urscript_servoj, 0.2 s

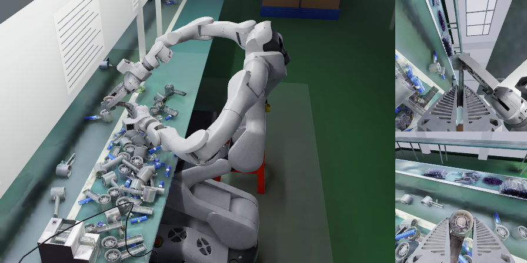R joints -10 -51 -77 -116 115 -33 -56, 399 -42 213, 70 25 -67, 33 -94 0, 57. L joints 37 66 85 -119 -146 -7 -16, 312 -38 200, 62 -78 -8, 1 -10 100, 11. Base. Camera -227 1626 1234, 11 -82 -56, -99 -13 0
servoj([-0.1780, -0.8938, -1.3442, -2.0310, 2.0037, -0.5690, -0.9718]) # right
rq_move(134) # right
servoj([0.6454, 1.1536, 1.4801, -2.0715, -2.5568, -0.1220, -0.2751]) # left
rq_move(231) # left
set_base([0.000, 0.000, 0.0000])

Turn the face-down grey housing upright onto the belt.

servoj([-0.1780, -0.8928, -1.3442, -2.0324, 2.0075, -0.5691, -0.9718]) # right
rq_move(162) # right
servoj([0.6454, 1.1536, 1.4788, -2.0712, -2.5592, -0.1219, -0.2751]) # left
rq_move(190) # left
set_base([0.000, 0.000, -0.0002])
